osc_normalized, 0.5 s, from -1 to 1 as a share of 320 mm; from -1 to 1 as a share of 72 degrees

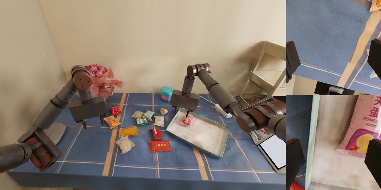R 758 -230 74, 2 0 -100, -36 -93 0, 62. L 615 248 124, 0 0 -100, 34 -94 0, 72. Base. Camera 144 0 639, 82 0 -58, 1 -100 1

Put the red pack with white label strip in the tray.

[-0.394, 0.459, -0.050, 0.001, 0.011, 0.458, -0.69, 0.000, 0.000, 0.000, 0.000, 0.000, 0.000, -1.00, 0.000, 0.000, 0.003]
